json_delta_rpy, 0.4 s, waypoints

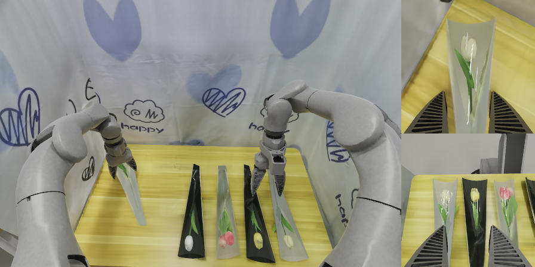R 432 -227 169, -29 -3 -96, 0 100 -3, 86. L 604 379 34, 9 8 -99, 48 -87 -2, 90. Camera -51 -7 937, 71 3 -70, 4 -100 -1

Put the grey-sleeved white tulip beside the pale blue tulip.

{"right": {"position": {"x": 0.2, "y": 0.0, "z": 0.2}, "rotation": {"roll": 0.0, "pitch": 0.0, "yaw": -0.1}, "grip": 0.73}, "left": {"position": {"x": 0.6, "y": -2.2, "z": -16.2}, "rotation": {"roll": 0.0, "pitch": -0.1, "yaw": -0.1}, "grip": 0.74}}
